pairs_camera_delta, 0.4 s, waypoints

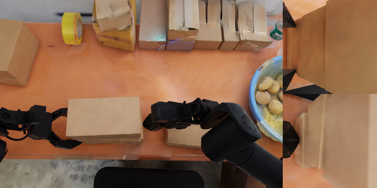R 22 107 758, -57 29 77, -6 -95 32, 0. L -209 126 766, 74 18 64, 6 94 -32, 81. Camera 801, 0 -32 -95

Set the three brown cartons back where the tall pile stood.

R: position x=+1 y=+1 z=-1 rotation rx=-0.1 ry=-0.4 rz=+0.0 | L: position x=-3 y=-1 z=-1 grip=+27
